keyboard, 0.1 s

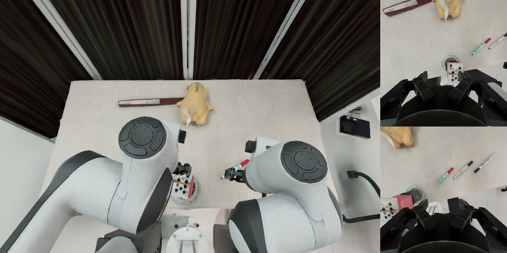R 183 629 61, 1 100 1, 98 0 -22, 85. L -61 600 94, 1 100 2, 98 -1 -21, 85. Camera 848, 1 93 36, 100 -2 0

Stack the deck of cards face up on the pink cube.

R> x1 L> a4 r2 w3
